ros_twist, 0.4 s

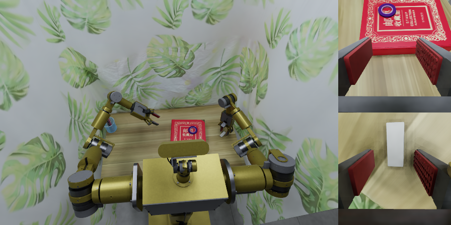R 478 -399 27, -17 -2 -98, 78 61 -15, 49. L 512 105 210, -13 -73 -67, -98 18 0, 54. Camera -193 46 1306, 57 -2 -82, -7 -100 -3

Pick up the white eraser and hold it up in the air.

right_twist: {linear: {x: 0.000, y: -0.002, z: -0.009}, angular: {x: 0.00, y: 0.00, z: 0.00}}
right_gripper: {position: 0.049}
left_twist: {linear: {x: 0.000, y: 0.000, z: 0.000}, angular: {x: 0.00, y: 0.00, z: 0.00}}
left_gripper: {position: 0.055}
